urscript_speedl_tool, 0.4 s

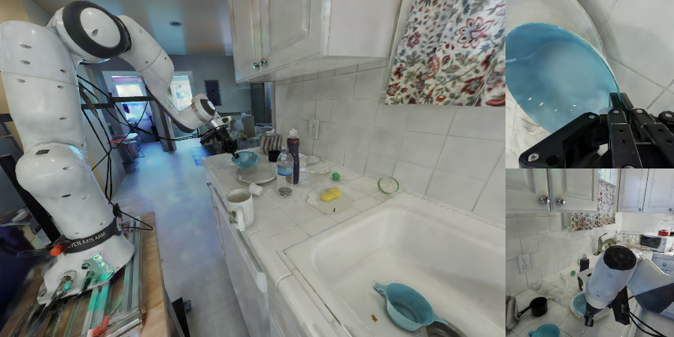R -109 286 875, 47 88 -6, -67 40 62, 4. Camera 376, -3 38 92, 100 7 0

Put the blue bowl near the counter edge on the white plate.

speedl(in_tool([0.035, -0.057, 0.108, 0.00, 0.00, -0.01]), a=5)
rq_move(255)
